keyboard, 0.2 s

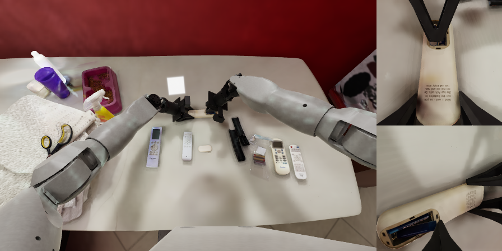R 89 771 453, -48 88 -1, -88 -47 7, 0. L 14 798 447, 82 57 7, 5 5 -100, 44. Base. Head 0 64. Camera 810, 0 90 43, 100 0 0

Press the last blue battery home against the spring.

R> d6 f3 s3 L> x44
